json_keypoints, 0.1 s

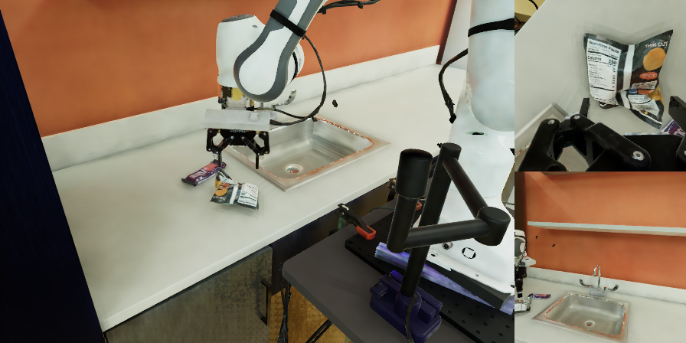R 427 234 207, 2 0 -100, 64 76 1, 83. Camera -226 673 657, 69 -52 -51, -60 -80 1
{"arm": {"points": [424.0, 234.7, 327.3, 393.5, 194.7, 206.7, 459.9, 273.5, 207.9]}}

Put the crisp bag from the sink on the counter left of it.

{"arm": {"points": [404.9, 231.6, 350.2, 371.5, 192.0, 230.2, 438.7, 270.9, 230.2]}}
